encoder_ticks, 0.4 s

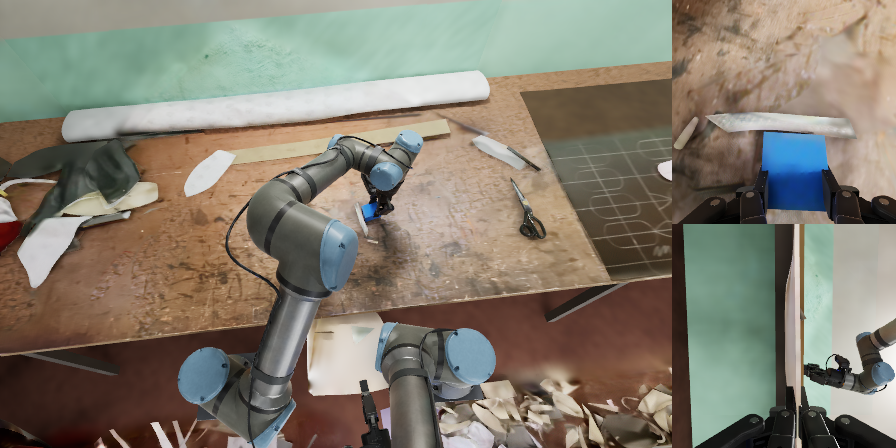R joints 77 -136 -131 -93 71 90, -22 -68 -31, 99 14 2, -2 0 100, 4. L joints -124 -133 -71 -79 100 221, 523 -157 31, -8 29 -95, 97 24 -1, 44. Camera -128 -5 1039, 51 -1 -86, -6 -100 -2
2929,502,552,993,2856,3069,4,634,530,1245,1155,3181,4563,44

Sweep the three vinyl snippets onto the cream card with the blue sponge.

2929,502,552,993,2856,3069,0,679,562,1192,1160,3154,4447,4
